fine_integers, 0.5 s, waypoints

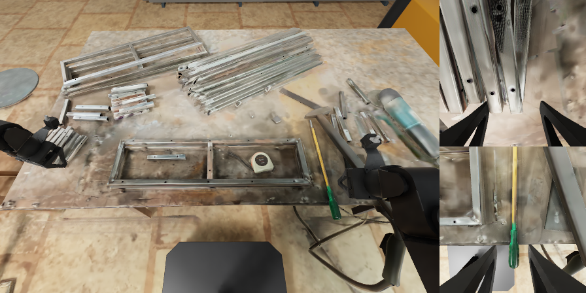R 390 -310 111, 35 1 -94, 1 -100 0, 37. L 486 542 37, 2 0 -100, -26 -96 0, 61. Base. Camera 219 24 592, 50 0 -87, 0 -100 0
39000,-30950,11125,-30853,-181,-5562,3736,48579,54188,3699,31132,-4156,359,6067,0,0,0

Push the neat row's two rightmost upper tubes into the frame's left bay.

39007,-30947,11130,-30853,-155,-5582,3808,48103,53463,3619,31124,-4270,125,6212,-1,0,-6
